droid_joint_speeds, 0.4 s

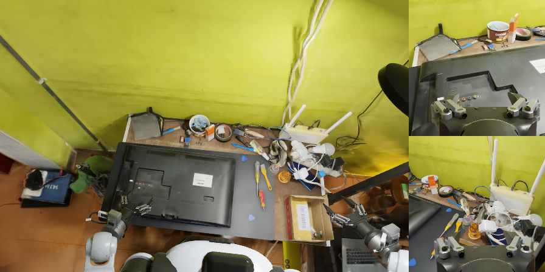R joints -131 48 108 122 51 -34 -56, 302 -430 274, 73 36 -58, 43 -90 -1, 80. L joints 122 -71 -70 -137 -27 30 28, 292 320 124, 77 -23 -60, -27 -96 3, 90. Camera 75 47 1252, 42 3 -91, 9 -100 1

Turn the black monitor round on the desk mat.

[-0.17, -0.55, -0.15, -0.15, -0.05, 0.47, -0.07, 0.94, -0.05, 0.24, 0.04, 0.03, -0.21, 0.19, -0.28, 0.06]
